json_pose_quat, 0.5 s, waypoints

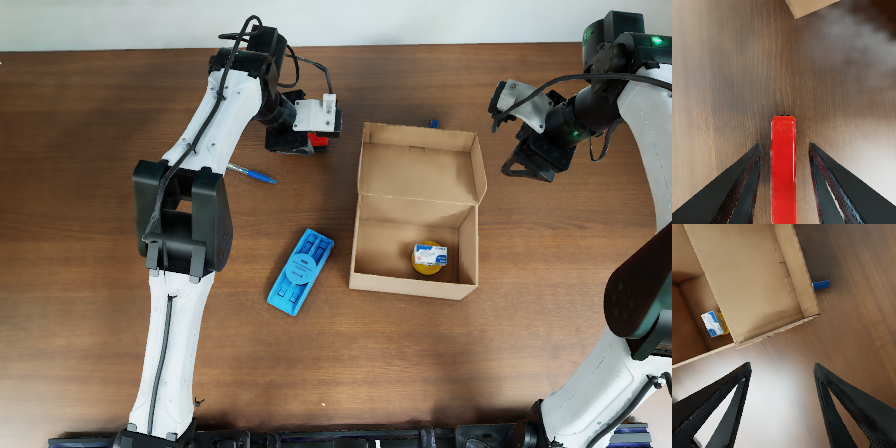R 417 -260 161, 13 29 -95, 88 -48 -2, 66. L 524 63 31, 7 -43 -90, -99 8 -12, 45. Camera 70 29 791, 35 -2 -94, -2 -100 1
{"right": {"position": [0.417, -0.260, 0.161], "rotation": [0.093, -0.849, -0.503, -0.134], "gripper": 0.066}, "left": {"position": [0.524, 0.063, 0.031], "rotation": [0.121, 0.653, -0.723, 0.190], "gripper": 0.045}}

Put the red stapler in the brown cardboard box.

{"left": {"position": [0.525, 0.063, 0.026], "rotation": [0.118, 0.656, -0.722, 0.187], "gripper": 0.046}}
